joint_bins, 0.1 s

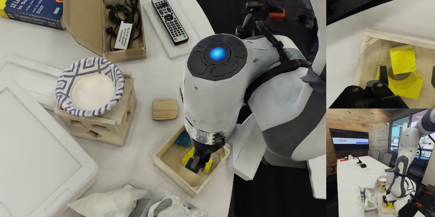R joints 32 38 8 -144 19 178 45, 310 264 77, -11 5 -99, 44 90 0, 51. Camera 392 456 680, 4 -45 -89, -100 -8 0

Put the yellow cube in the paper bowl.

125 133 130 131 128 130 126 148
